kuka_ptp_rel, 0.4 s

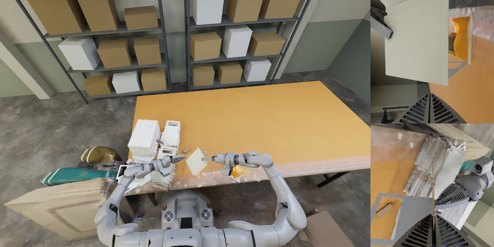R joints -72 -73 -3 -107 -46 66 13, 481 -142 315, 34 76 -56, -28 65 71, 1. L joints 64 48 32 -87 45 -48 0, 549 -7 241, 38 -91 -16, -8 14 -99, 0. Camera -42 -29 1333, 64 0 -77, -3 -100 -3

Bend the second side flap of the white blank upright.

R: GRIP(0.0)
L: PTP_REL {A1 10.57, A2 5.73, A3 -4.32, A4 -11.41, A5 0.57, A6 5.75, A7 1.94}
